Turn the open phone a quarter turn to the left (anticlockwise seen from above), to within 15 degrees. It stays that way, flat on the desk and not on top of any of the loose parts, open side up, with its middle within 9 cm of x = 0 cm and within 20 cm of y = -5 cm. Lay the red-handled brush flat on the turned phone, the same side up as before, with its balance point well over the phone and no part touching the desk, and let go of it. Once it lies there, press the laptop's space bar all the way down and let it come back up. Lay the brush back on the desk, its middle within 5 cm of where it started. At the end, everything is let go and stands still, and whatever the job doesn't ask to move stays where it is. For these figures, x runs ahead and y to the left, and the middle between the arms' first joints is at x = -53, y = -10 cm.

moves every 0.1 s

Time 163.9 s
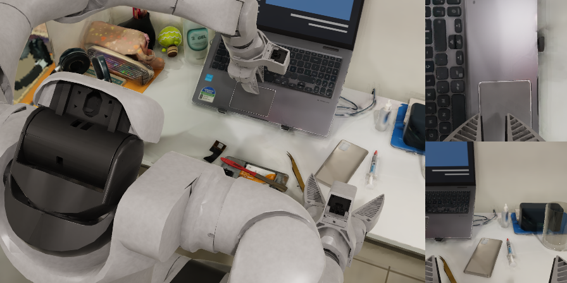C546 R562708422534535587593500463119e482667279 L527731523521588542465547419023e443615460

L497496435485506507500
L498495431485507507500e500487497
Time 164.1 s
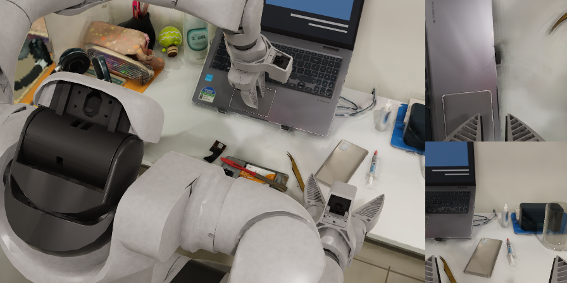C546 R562708422534535587593500463119e482667279 L525731505516595528458532415024e444611459

L497497429485507507500e502491497
L498498431485507506500
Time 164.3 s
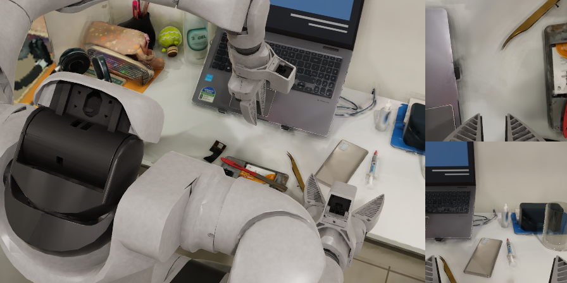C546 R562708422534535587593500463119e482667279 L525731494513597520454524415024e444610458

L499500436486506506500
L501502442487506505500
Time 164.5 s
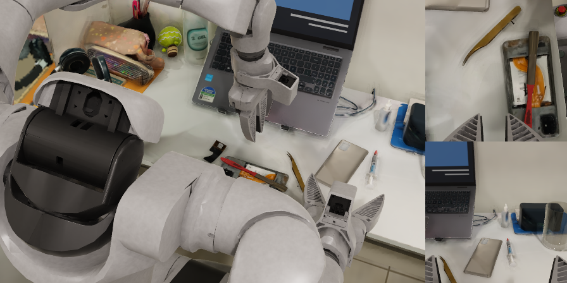C546 R562708422534535587593500463119e482667279 L523732481509599509449512415024e446608457

L502509455490504504500
L502515467493503502500
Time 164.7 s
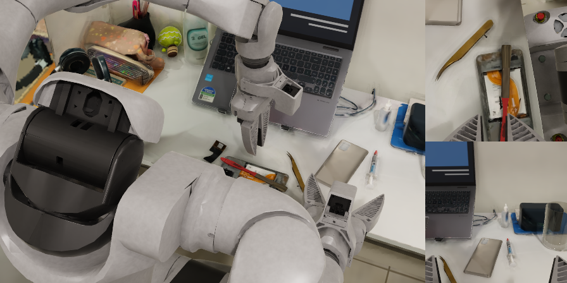C546 R562708422534535587593500463119e482667279 L524734470506600500446504416024e448609456

L501521480496502501500
L500523490
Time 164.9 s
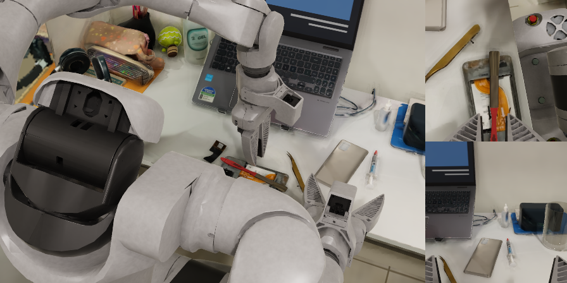C546 R562708422534535587593500463119e482667279 L524738467506600498445501417024e449612456

L500522497
L501520499
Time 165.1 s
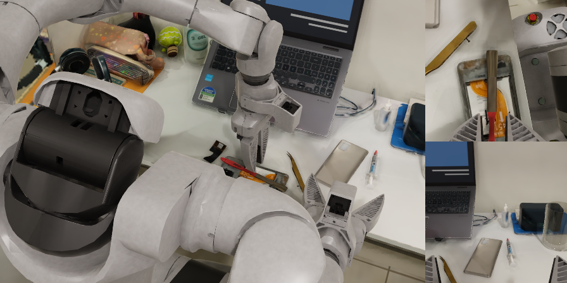C546 R562708422534535587593500463119e482667279 L524743466505600498445501417024e450614457

L501515500
L501511499
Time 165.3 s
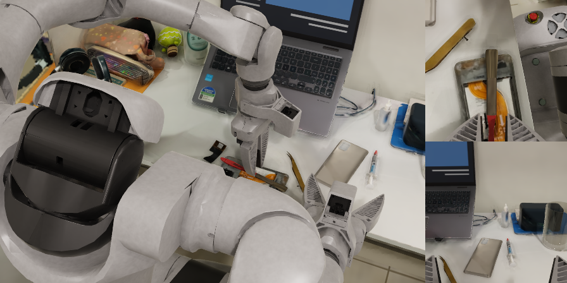C546 R562708422534535587593500463119e482667279 L523745466505600497445501417024e450616457

L501506500
L501502500
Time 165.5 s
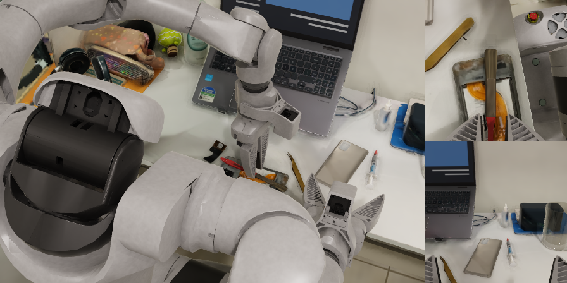C546 R562708422534535587593500463119e482667279 L523746466505600497445501417024e451617457

hold
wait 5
L502502500
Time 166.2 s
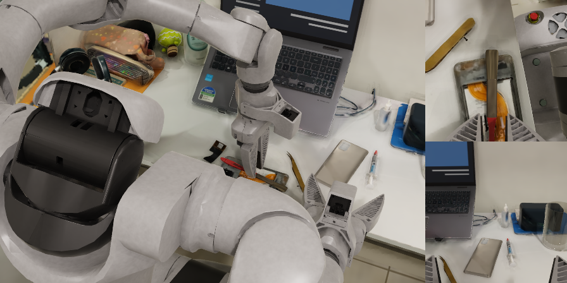C546 R562708422534535587593500463119e482667279 L524746466506600498445501417024e451617457

L503504500
L503504499499499500500
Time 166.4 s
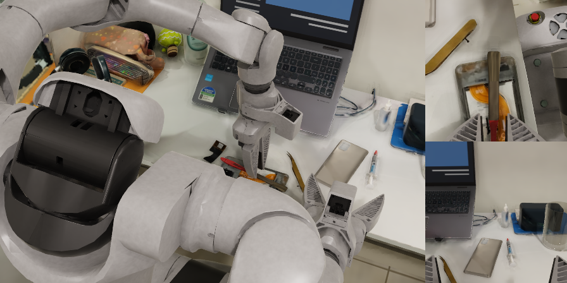C546 R562708422534535587593500463119e482667279 L525747467506600498445501416024e452618456

L502504499
L501505498
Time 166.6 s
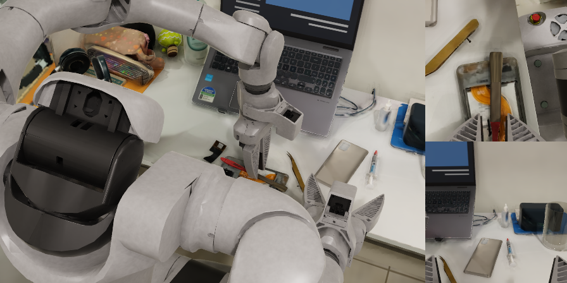C546 R562708422534535587593500463119e482667279 L525748467506600497446501416024e452618456

L501504498
L500504499
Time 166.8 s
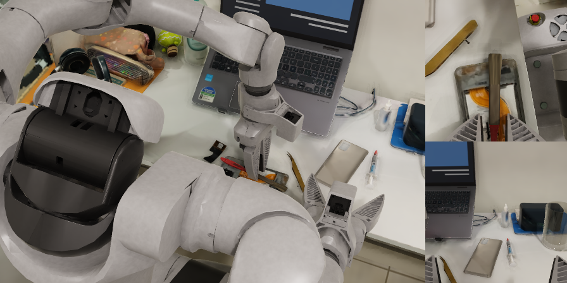C546 R562708422534535587593500463119e482667279 L525749466506600497446500416024e452619456

L500504499
L500503500
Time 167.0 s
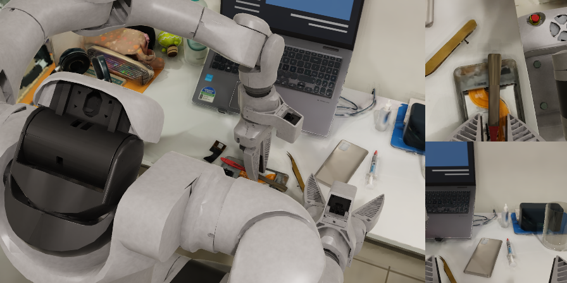C546 R562708422534535587593500463119e482667279 L525749466506600497446500416024e453619456

L500502500
L499502500
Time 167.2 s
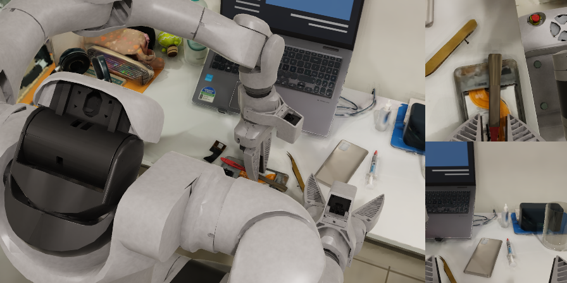C546 R562708422534535587593500463119e482667279 L525750466506600497446500416024e453620456

L499502500
L499502500
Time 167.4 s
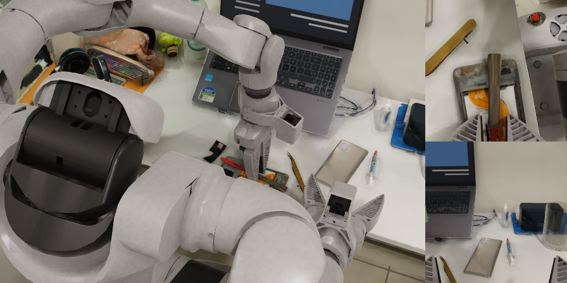C546 R562708422534535587593500463119e482667279 L525750466506600497445500416024e453620456

L500502500
L500500500
hold
L500499500
L499498499
L499498499
L499497500
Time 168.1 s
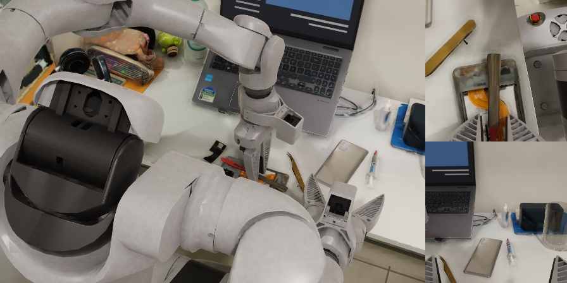C546 R562708422534535587593500463119e482667279 L525750466506600497445501416024e453620456

L499497500
L499497500
L499498500
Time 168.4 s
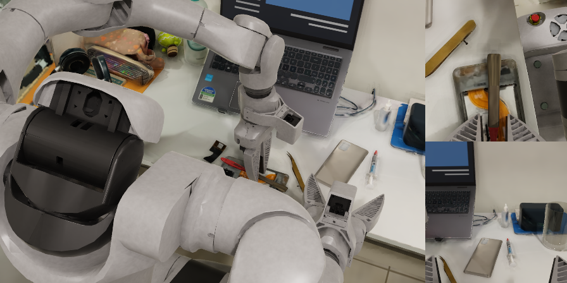C546 R562708422534535587593500463119e482667279 L525750466506600497445501416024e453620456

L499498500500500500476
L499498500500500500476
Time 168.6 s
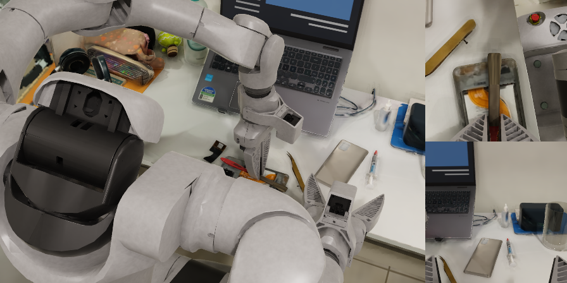C546 R562708422534535587593500463119e482667279 L525749466506600497445501416010e452619456

L500499500500499500491
L500500500500499500491
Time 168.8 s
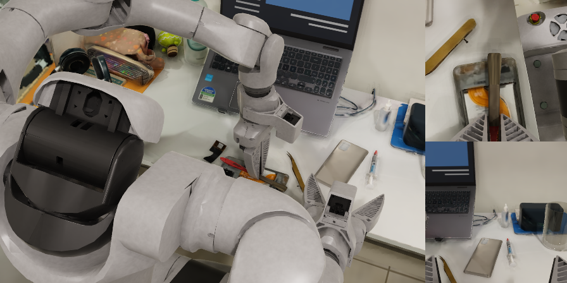C546 R562708422534535587593500463119e482667279 L525749466506600497446501416010e452619456

L500500500500500500491
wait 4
L500497500
L500494500
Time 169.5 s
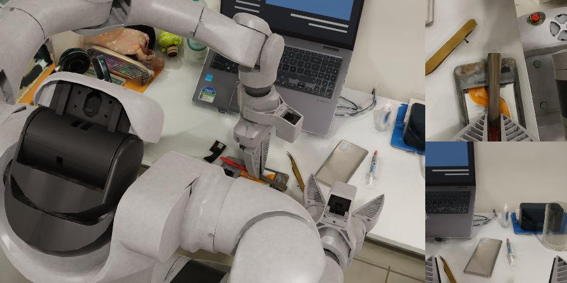C546 R562708422534535587593500463119e482667279 L525749466506600497446501416010e452619456

L496490504500501500491
L492488508500502500491
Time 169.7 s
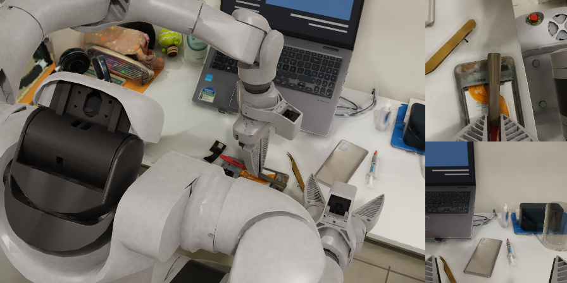C546 R562708422534535587593500463119e482667279 L524747466505600496445500417010e451617457

L481491520500505500491
L471495531501507500491
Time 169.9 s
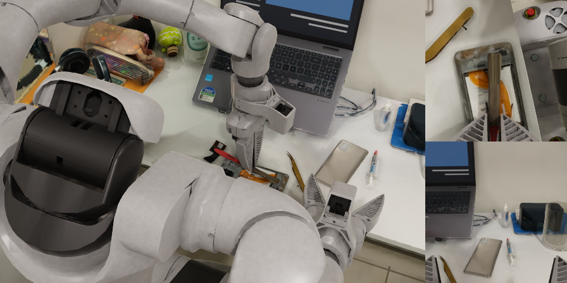C546 R562708422534535587593500463119e482667279 L519746471505600496441500419010e447615458

L460496542501509499491
L454497547500510499491
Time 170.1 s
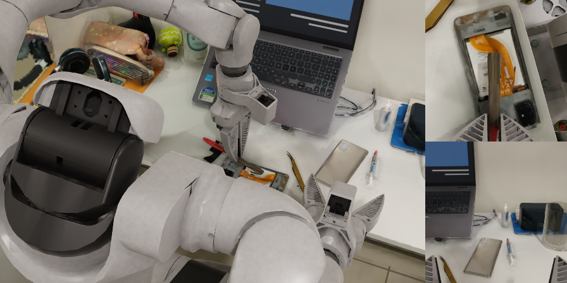C546 R562708422534535587593500463119e482667279 L511746479505600496436500424010e440613460

L449497552500511500491
L448496554501511500491
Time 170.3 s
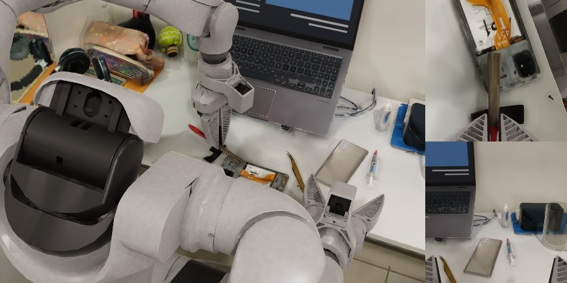C546 R562708422534535587593500463119e482667279 L503746486504600495431499428010e435612461

L449496553501511499491e464504506
L450497551500511499491e469508505
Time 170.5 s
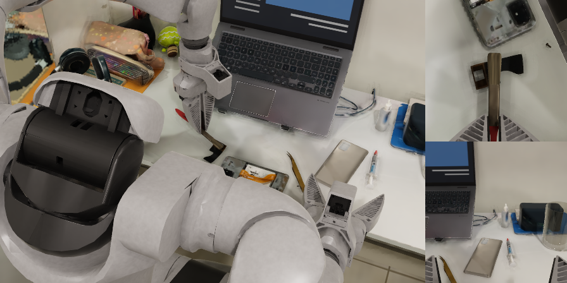C546 R562708422534535587593500463119e482667279 L490744500504600496423501436010e427613463

L455503542499509500491
L460507535500507500491
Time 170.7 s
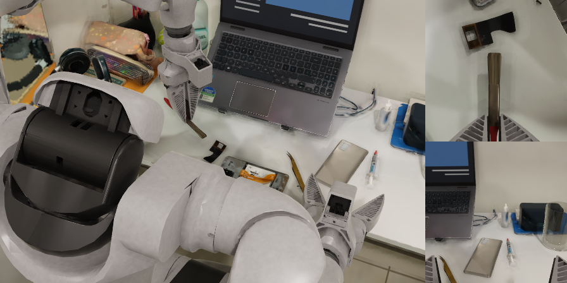C546 R562708422534535587593500463119e482667279 L482744508504600495419501441010e423615463

L473510522500505500491
L482513513
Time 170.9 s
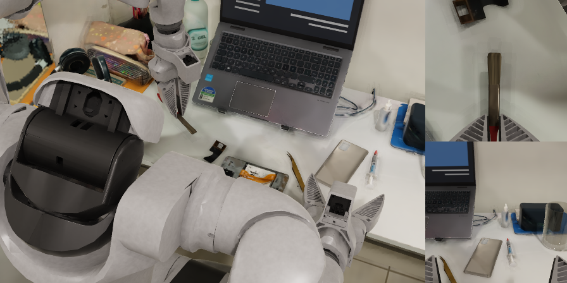C546 R562708422534535587593500463119e482667279 L478746511505600496418501443010e422616464

L491514505
L497514501
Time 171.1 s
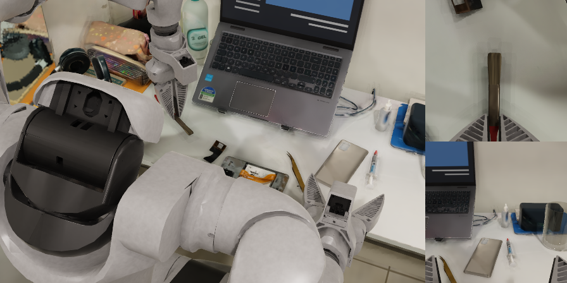C546 R562708422534535587593500463119e482667279 L476749513505600495418501443010e423618464

L499512499e510503500
L498509499e510501499
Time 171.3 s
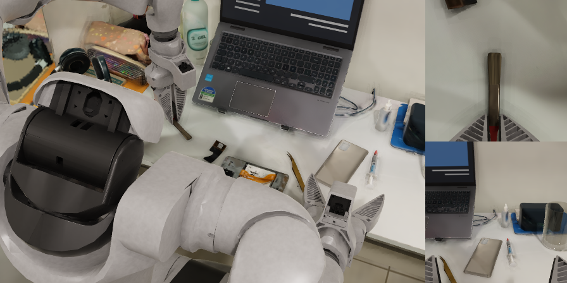C546 R562708422534535587593500463119e482667279 L475751512504600495418500443010e424619464

L503501502
L502500501
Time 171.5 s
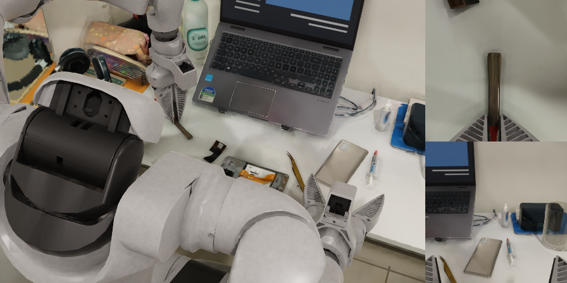C546 R562708422534535587593500463119e482667279 L476751513504600495418500443010e425619464

hold
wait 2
L500500500500501500521
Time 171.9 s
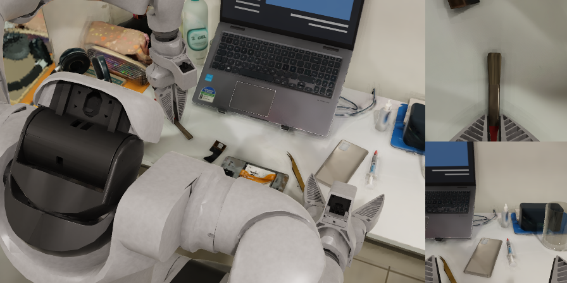C546 R562708422534535587593500463119e482667279 L476752513504600495418501443011e425619464

L500499500500501500521
L500499500500500500517
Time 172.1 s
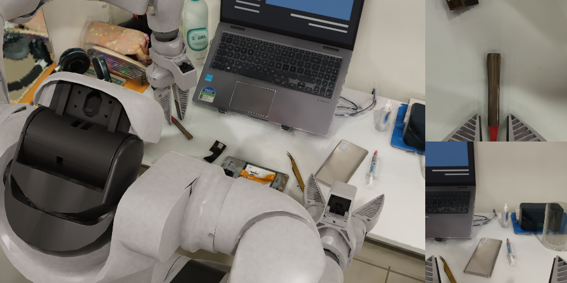C546 R562708422534535587593500463119e482667279 L476751512504600495417501444028e425619464

hold
L500492500
